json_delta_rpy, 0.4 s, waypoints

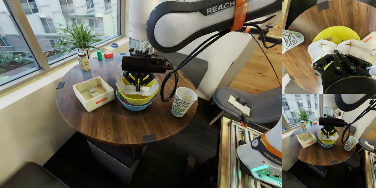R 607 158 81, -2 1 -100, 85 52 -1, 4. Camera 416 512 413, 33 -67 -66, -85 -51 10

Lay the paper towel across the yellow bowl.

{"arm": {"position": {"x": -1.9, "y": 1.7, "z": 4.1}, "rotation": {"roll": -0.6, "pitch": -0.9, "yaw": -1.0}, "grip": 0.00}}
